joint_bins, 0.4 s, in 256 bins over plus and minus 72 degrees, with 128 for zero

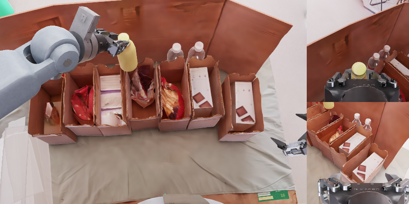R joints -124 35 75 126 33 -28 -36, 321 -327 343, 52 39 -76, 67 -74 8, 103. L joints -22 -28 62 -108 -96 40 -16, 562 152 407, 53 -37 -76, -57 -82 1, 35. Camera 119 50 1172, 31 1 -95, 2 -100 0

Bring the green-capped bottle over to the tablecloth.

123 115 131 124 130 130 124 255 119 126 139 122 135 126 140 0
